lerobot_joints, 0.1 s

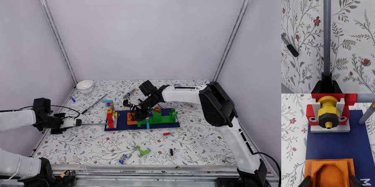R joints 46 134 105 -28 -30 -39, 333 67 69, -3 68 -73, 100 6 1, 50. L joints 15 75 31 -21 20 101, 278 413 53, 49 -23 -84, -87 -5 -50, 13. Camera -173 6 660, 77 2 -64, 1 -100 -2
{"right_j1.pos": 45.8, "right_j2.pos": 134.2, "right_j3.pos": 105.4, "right_j4.pos": -28.5, "right_j5.pos": -30.5, "right_j6.pos": -38.7, "right_grip.pos": 55, "left_j1.pos": 15.3, "left_j2.pos": 74.7, "left_j3.pos": 31.3, "left_j4.pos": -20.6, "left_j5.pos": 19.9, "left_j6.pos": 100.6, "left_grip.pos": 14}

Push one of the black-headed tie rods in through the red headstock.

{"right_j1.pos": 45.8, "right_j2.pos": 134.2, "right_j3.pos": 105.4, "right_j4.pos": -28.5, "right_j5.pos": -30.5, "right_j6.pos": -38.7, "right_grip.pos": 8, "left_j1.pos": 13.3, "left_j2.pos": 75.4, "left_j3.pos": 32.6, "left_j4.pos": -20.9, "left_j5.pos": 18.5, "left_j6.pos": 99.6, "left_grip.pos": 0}
